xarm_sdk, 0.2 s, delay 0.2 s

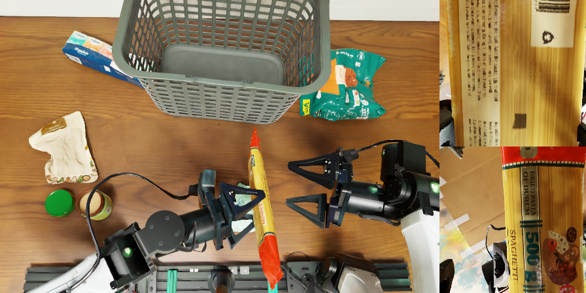R 170 -124 251, 23 94 -24, -46 -11 -88, 98. L 135 -58 227, 30 -95 -12, 40 0 92, 79. Camera 61 29 788, 33 -4 -94, -2 -100 3
right.set_servo_cartesian([169.9, -124.3, 251.2, -105.3, 24.0, -20.1])
right.set_gripper_position(770)
left.set_servo_cartesian([135.1, -57.8, 227.0, 97.8, 22.2, 20.3])
left.set_gripper_position(625)

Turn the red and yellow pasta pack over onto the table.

right.set_servo_cartesian([204.4, -183.7, 223.5, -106.0, 15.8, -30.1])
right.set_gripper_position(765)
left.set_servo_cartesian([141.8, -84.5, 199.1, 109.5, 18.7, 18.6])
left.set_gripper_position(302)
